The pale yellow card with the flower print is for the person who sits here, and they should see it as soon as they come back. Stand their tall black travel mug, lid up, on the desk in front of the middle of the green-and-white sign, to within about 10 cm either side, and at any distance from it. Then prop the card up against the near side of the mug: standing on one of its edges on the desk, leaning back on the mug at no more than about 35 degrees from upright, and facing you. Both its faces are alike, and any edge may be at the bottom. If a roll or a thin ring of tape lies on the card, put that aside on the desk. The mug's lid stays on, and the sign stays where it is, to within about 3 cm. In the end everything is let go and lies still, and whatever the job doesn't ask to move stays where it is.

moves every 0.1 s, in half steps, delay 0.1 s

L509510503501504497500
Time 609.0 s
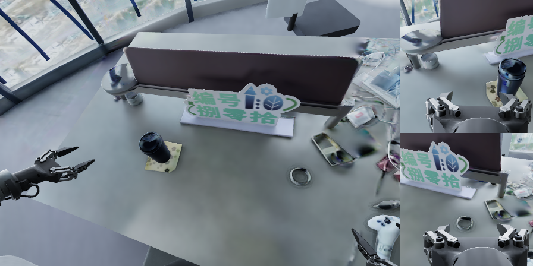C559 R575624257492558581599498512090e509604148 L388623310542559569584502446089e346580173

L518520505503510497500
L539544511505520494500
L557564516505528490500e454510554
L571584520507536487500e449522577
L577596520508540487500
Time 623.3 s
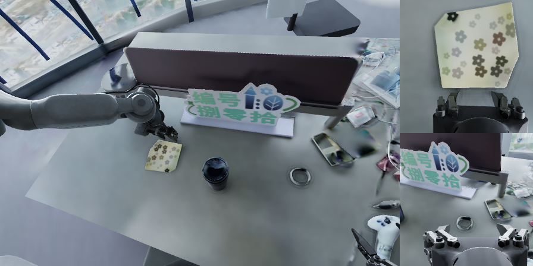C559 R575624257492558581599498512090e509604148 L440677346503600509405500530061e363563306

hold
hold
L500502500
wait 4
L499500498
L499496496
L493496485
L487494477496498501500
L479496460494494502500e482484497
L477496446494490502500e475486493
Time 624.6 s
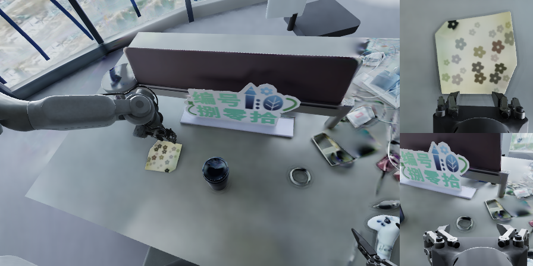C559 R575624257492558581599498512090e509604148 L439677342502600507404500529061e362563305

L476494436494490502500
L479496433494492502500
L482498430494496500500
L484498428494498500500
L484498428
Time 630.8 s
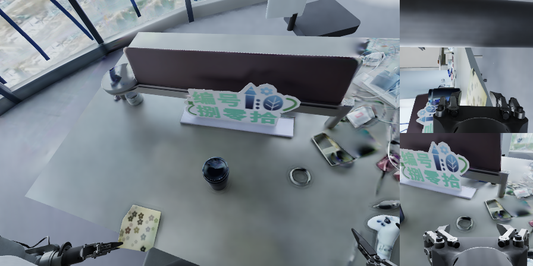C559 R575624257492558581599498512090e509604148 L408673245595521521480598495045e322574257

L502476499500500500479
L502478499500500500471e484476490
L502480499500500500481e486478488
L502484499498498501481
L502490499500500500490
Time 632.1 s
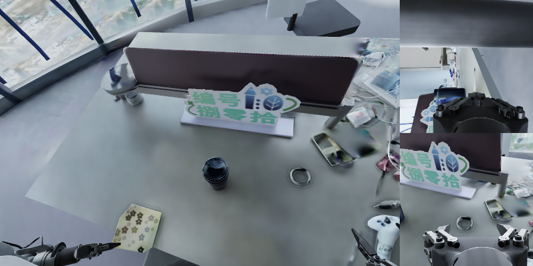C559 R575624257492558581599498512090e509604148 L409667246595522521478598495002e319566256

L525458534485498500499
L537440545480498502499
L550424558476498503499
L560420559471498503499
L568426556468496504499
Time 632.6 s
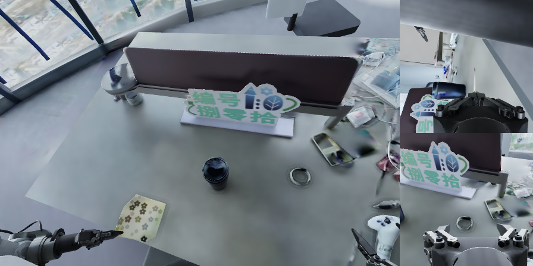C559 R575624257492558581599498512090e509604148 L417655256594531517474593475002e315552257

L570438549462496506499
L575448539458496505499
L576456537456496505499
L578464528453496504499
L580468527451496505499
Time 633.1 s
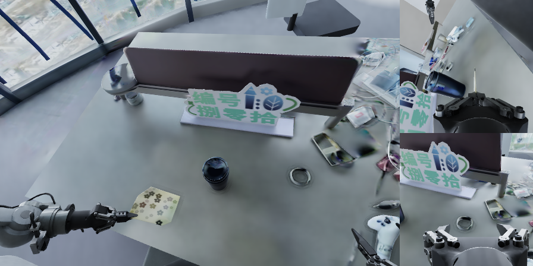C559 R575624257492558581599498512090e509604148 L433646266590544506469573439002e313543257

L583472524450498507499
L585472524450498507499
L583474524450498507499
L581478525450498507499e531570539
L579480530452498507499e538576542
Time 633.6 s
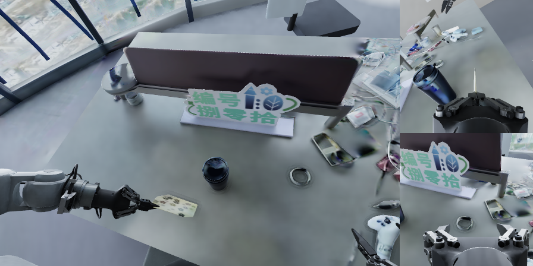C559 R575624257492558581599498512090e509604148 L453641271585550485466532411002e318553265

L577484531450496509499
L575486533449496510499
L577484532450496509499
L571494534455496510499
L566498536459496509499
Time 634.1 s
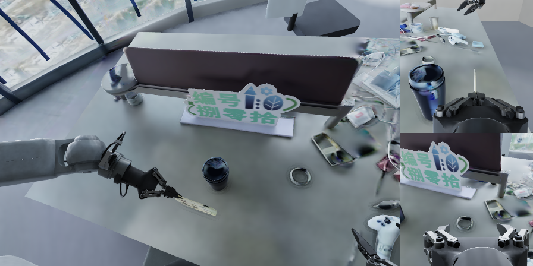C559 R575624257492558581599498512090e509604148 L471638276582546465468485406002e331569277

L549518541471496507499e557552528
L535532546484496503499e547546517
L521544540492496502499
L513546534
L506534519
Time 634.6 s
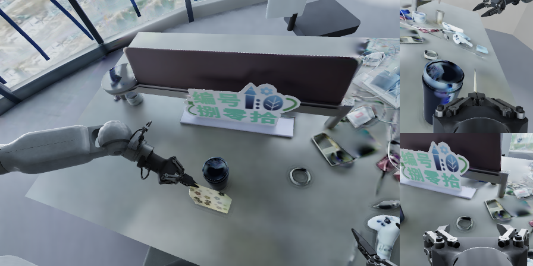C559 R575624257492558581599498512090e509604148 L480645285581543461471471409002e342579283

L502526508
L502514499
L501506497
L503500497
L503500497
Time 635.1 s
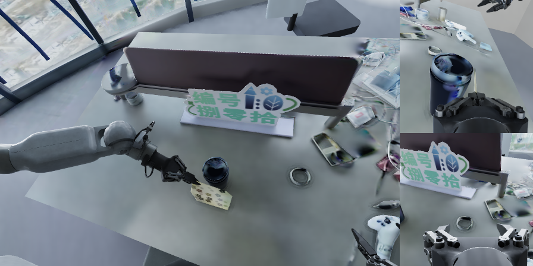C559 R575624257492558581599498512090e509604148 L480648287581543461471470409002e344580284

L503500497
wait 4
L499500498499500498517
L499500498499500498517
L498502501500500500514
hold
hold
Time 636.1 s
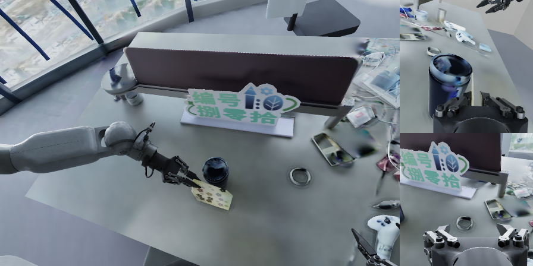C559 R575624257492558581599498512090e509604148 L480648286581543460471470409018e344580284

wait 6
L496498501
L491496505
L476486512
L466478517
L459472523
L459468523
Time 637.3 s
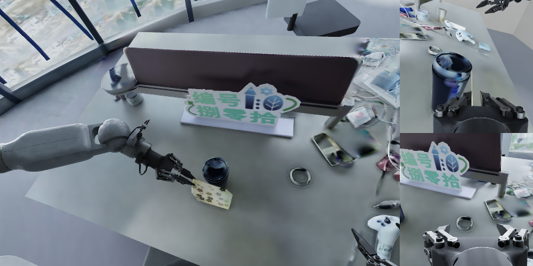C559 R575624257492558581599498512090e509604148 L473645289581543460471470409018e340576282

L450456528
L443446532
L442444535
L443444531e466470477
L458458521e477484480
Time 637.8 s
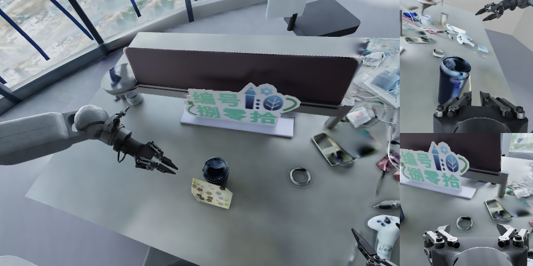C559 R575624257492558581599498512090e509604148 L459633296581543460471470409018e332568279

L475474514
L490490503
L498496501
hold
hold
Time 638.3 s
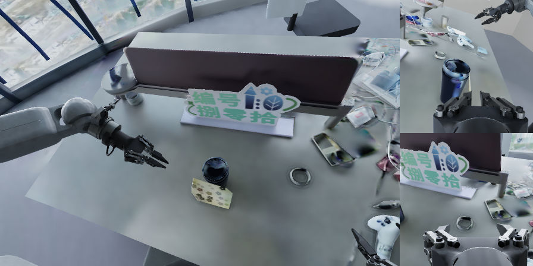C559 R575624257492558581599498512090e509604148 L455630298581543460471471409018e329566277

hold
hold
hold
hold
hold
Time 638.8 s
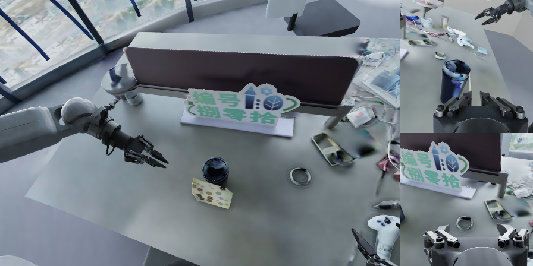C559 R575624257492558581599498512090e509604148 L456630298581543460471471409018e329566277

hold
hold
hold
hold
hold
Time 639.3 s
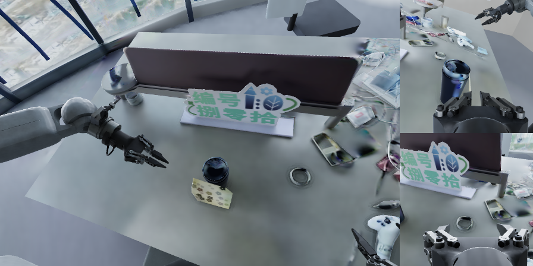C559 R575624257492558581599498512090e509604148 L456630298581543460471471409018e329566277

done
